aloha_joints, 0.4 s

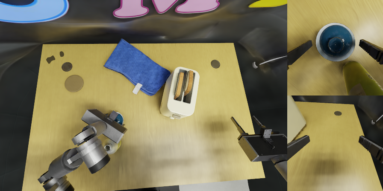R joints 64 -70 -67 -139 29 64 0, 313 -410 162, 79 -2 -61, 0 -100 3, 92. L joints -102 -92 146 -120 -5 118 -24, 343 170 69, 18 -12 -98, -58 -81 -1, 92. Camera 303 73 731, 23 -7 -97, -5 -100 6
[-1.785, -1.613, 2.549, -2.093, -0.083, 2.051, -0.414, 1.00, 1.113, -1.223, -1.163, -2.430, 0.505, 1.121, -0.002, 1.00]

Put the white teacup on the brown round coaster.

[-1.756, -1.608, 2.549, -2.068, -0.055, 2.006, -0.396, 1.00, 1.113, -1.223, -1.163, -2.430, 0.505, 1.121, -0.002, 1.00]
